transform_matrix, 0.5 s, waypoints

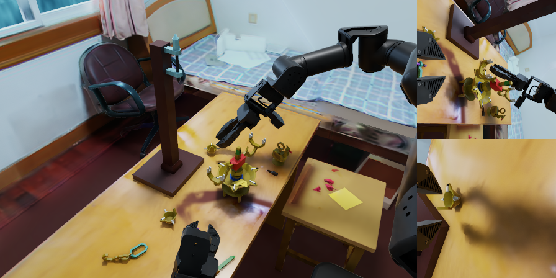R 598 -172 69, 54 36 -76, -56 83 0, 41. L 397 241 163, 44 -82 -37, -90 -39 -19, 25. Camera 149 592 760, 43 -66 -61, -84 -55 0
right matrix: -0.632 -0.558 0.537 0.598 -0.427 0.830 0.359 -0.172 -0.646 -0.003 -0.763 0.069; gripper: 0.041
left matrix: -0.011 -0.900 0.437 0.397 -0.422 -0.392 -0.818 0.241 0.907 -0.193 -0.375 0.163; gripper: 0.025

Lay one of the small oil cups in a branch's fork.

right matrix: -0.636 -0.558 0.533 0.622 -0.426 0.830 0.361 -0.156 -0.644 0.002 -0.765 0.037; gripper: 0.021
left matrix: -0.013 -0.900 0.436 0.397 -0.422 -0.390 -0.818 0.241 0.906 -0.195 -0.375 0.163; gripper: 0.026
